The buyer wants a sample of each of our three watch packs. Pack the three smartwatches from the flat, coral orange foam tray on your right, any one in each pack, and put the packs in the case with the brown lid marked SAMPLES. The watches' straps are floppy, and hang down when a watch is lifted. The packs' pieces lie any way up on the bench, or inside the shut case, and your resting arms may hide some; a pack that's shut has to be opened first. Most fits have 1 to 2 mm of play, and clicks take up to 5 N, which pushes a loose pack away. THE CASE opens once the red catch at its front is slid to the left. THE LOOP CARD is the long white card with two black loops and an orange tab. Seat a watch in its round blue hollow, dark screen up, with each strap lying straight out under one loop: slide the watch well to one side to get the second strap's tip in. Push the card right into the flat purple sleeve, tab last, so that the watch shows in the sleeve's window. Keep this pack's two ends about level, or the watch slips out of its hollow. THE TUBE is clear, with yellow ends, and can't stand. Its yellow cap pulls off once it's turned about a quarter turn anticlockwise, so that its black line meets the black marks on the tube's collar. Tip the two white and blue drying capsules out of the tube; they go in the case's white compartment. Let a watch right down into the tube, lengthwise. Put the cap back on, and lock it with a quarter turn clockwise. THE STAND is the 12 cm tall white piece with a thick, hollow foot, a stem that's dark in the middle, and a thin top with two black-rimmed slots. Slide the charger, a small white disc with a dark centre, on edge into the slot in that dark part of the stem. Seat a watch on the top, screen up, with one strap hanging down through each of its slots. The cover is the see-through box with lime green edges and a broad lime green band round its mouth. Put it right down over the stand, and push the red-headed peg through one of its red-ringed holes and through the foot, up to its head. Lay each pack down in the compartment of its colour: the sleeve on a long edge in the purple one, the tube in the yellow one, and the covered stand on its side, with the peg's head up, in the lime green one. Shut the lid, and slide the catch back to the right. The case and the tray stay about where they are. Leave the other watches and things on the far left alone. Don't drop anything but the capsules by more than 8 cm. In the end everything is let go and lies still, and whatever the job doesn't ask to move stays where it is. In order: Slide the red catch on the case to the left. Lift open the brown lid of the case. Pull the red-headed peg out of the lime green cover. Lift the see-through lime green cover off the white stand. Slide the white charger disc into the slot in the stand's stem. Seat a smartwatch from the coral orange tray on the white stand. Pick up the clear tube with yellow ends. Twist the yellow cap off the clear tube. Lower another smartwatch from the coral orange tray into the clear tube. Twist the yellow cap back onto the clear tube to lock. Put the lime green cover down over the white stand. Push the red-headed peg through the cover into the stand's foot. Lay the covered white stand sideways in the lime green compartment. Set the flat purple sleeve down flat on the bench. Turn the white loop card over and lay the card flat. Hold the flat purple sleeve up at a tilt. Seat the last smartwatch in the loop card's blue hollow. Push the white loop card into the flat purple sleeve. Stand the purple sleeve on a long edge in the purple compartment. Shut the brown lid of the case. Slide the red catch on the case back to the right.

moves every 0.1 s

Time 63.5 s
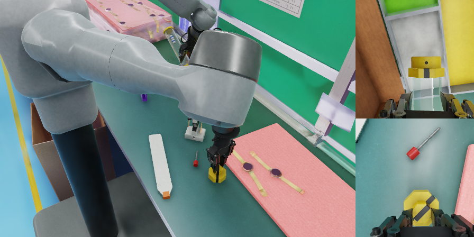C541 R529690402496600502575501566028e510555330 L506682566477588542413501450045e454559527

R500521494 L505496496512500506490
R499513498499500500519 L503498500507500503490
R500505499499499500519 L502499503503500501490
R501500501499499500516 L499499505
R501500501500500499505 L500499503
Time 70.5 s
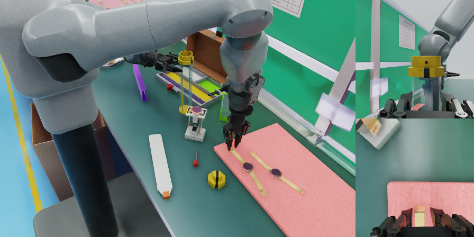C541 R546696434497600501587503550027e525546379 L506638479575493435434499424045e380594555

R499502498500500500482
R499502498500500500486
R499502498500500500490
R499501498
R499501498
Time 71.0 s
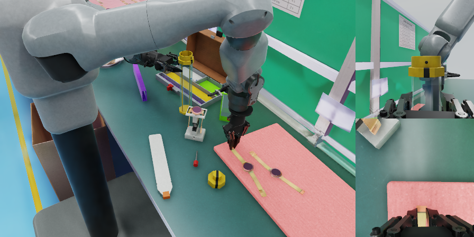C541 R546696434497600501586502550015e525546379 L506638479575493435434499424045e380594555

R499501498
R499501498499500500506
R499501498
R499501498
R499501498
R499501498
R499501499
R499501499
R499501499
R499501498501500501500
R499500498502500502500
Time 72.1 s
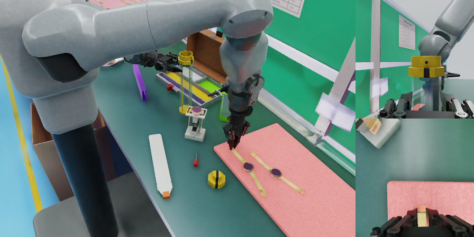C541 R546696433497600502586502551015e525546378 L506638479575493435434499424045e380594555

R499499498505501504500
R500497497508501505500
R500494497512501507500
R502491496515501508500
R506488495519502510500
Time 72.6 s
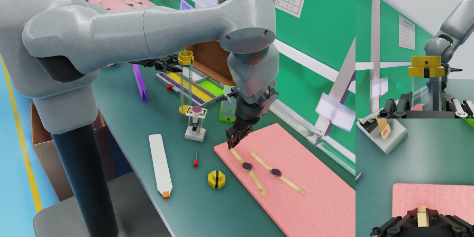C541 R544694434484596521585503552015e524549365 L506638479575493435434499424045e380594555

R508486493522503511500
R510483491525503512500
R509481490526504513500
R511478489526505513500
R510475488525505513500
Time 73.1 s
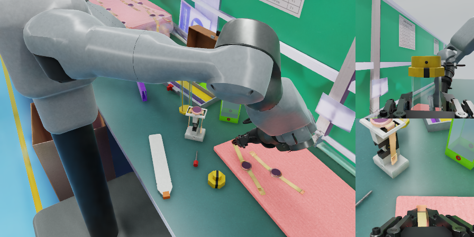C541 R546683432464571560586501551015e520559345 L506638479575493435434499424045e380594555

R510469488524507511500
R510465489524508510500e486530471
R508458491523510509500e482525467
R508455493522512508500
R504448496521512507500
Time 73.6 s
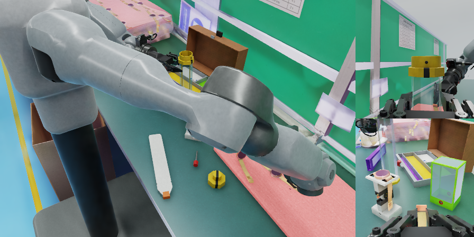C541 R549661429466534588593498537015e512570331 L506638479575493435434499424045e380594555

R501445500519512506500
R497440505517511504500e469501463
R495436509515510503500e466499463
R493432514513508502500
R490433516511506500500
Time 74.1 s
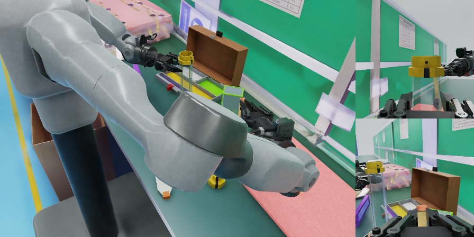C541 R546634433479510597598499521015e499569316 L506638479575493435434499424045e380594555

R488429521509503498500
R486429523507501498500
R485427526506499497500
R484428527505499497500
R483429528504498496500
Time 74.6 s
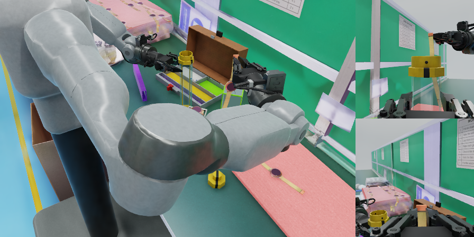C541 R539603445480503598598497520015e489568308 L506638479575493435434499424045e380594555

R481430527504498496500
R480433528504498496500
R478437529504498497500
R474444531503498497500
R471451533503498497500
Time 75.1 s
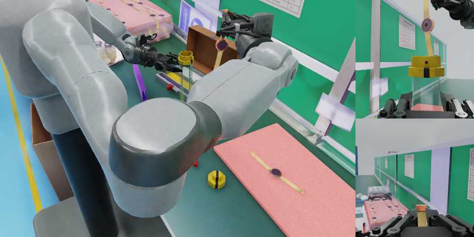C541 R529576459479500598598494521015e489568308 L506638479575493435434499424045e380594555

R467461534503497497500
R465469535502497498500
R464479535
R464486533
R467493529
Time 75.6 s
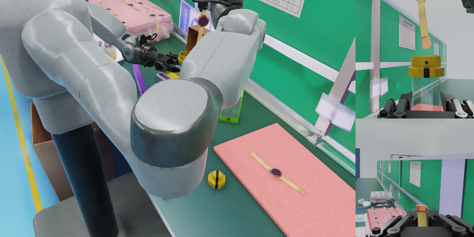C541 R514567475478499598597492522015e495565312 L506638479575493435434499424045e380594555

R470495525
R476496520
R480498516
R486498511
R490498507
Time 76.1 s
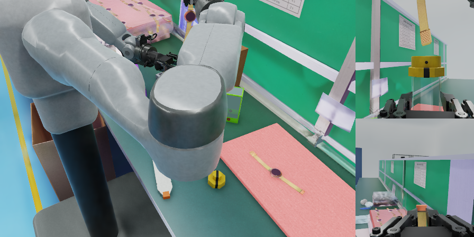C541 R506567483477499597597492523015e500563316 L506638479575493435434499424045e380594555

R494497503
R497497501
R498497501
R499497501
R499497501
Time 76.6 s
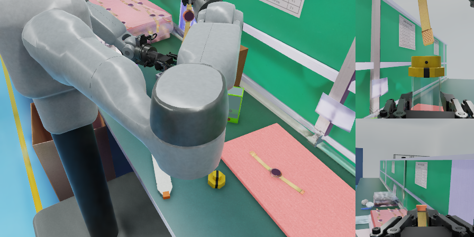C541 R505566484476499597597492523015e500563317 L506638479575493435434499424045e380594555

R499498500
R499498500
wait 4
R500505500501500499500
R500511500
R500520500
R500522500
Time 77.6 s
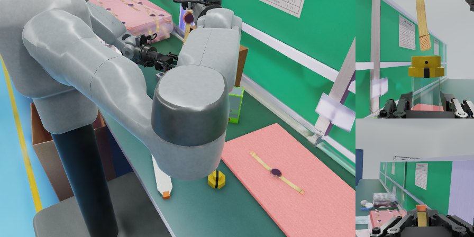C541 R505569483476497597597490523015e500563317 L506638479575493435434499424045e380594555

R500524500
R500525500
R499529500
R498532500
R497535499
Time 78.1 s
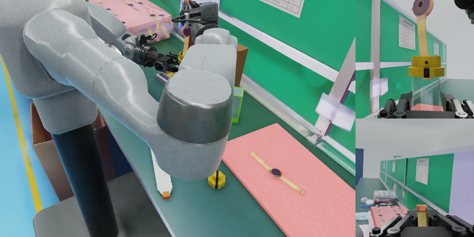C541 R504581483476497597597489523015e501565318 L506638479575493435434499424045e380594555

R498534499
R498530499
R498526500
R499517500
R500509500
